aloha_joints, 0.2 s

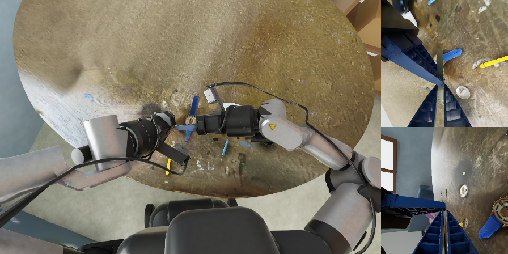R joints -49 -64 42 -115 64 -39 115, 345 29 77, 8 92 -38, 27 -39 -88, 6. L joints 45 144 67 -131 -79 -34 -38, 354 51 83, 32 -43 -84, -64 56 -53, 10. Camera 202 3 759, 21 -1 -98, -7 -100 0
[0.783, 2.517, 1.167, -2.294, -1.387, -0.597, -0.666, 0.09, -0.858, -1.124, 0.729, -2.015, 1.114, -0.687, 2.001, 0.06]

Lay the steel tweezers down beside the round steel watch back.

[0.783, 2.517, 1.167, -2.294, -1.387, -0.596, -0.666, 0.03, -0.861, -1.123, 0.729, -2.012, 1.112, -0.692, 2.000, 0.04]
